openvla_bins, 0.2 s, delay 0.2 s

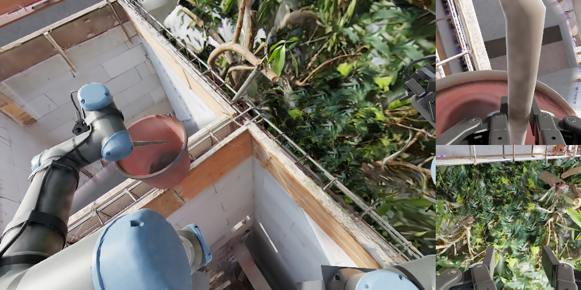R 446 -87 508, 17 7 98, -60 -79 16, 51. L -363 2 833, -19 40 89, -37 -87 32, 22. Camera 861, -13 -53 -84

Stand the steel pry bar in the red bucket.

128 128 128 128 128 128 147 128 127 128 128 128 128 0
